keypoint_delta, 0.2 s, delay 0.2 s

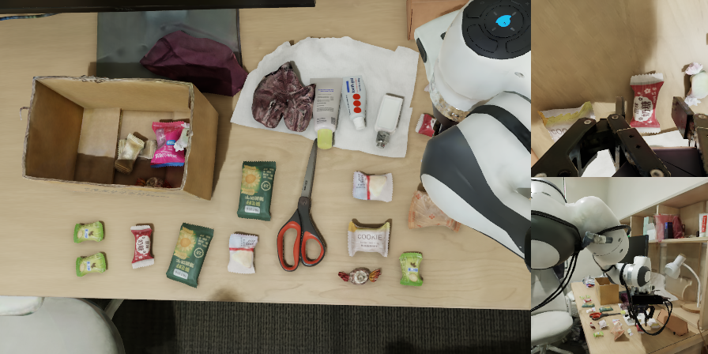R 144 828 216, 2 100 0, -40 1 -92, 49. Camera 868, -15 97 17, 99 15 0

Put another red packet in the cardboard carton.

R495522506496499507492499499
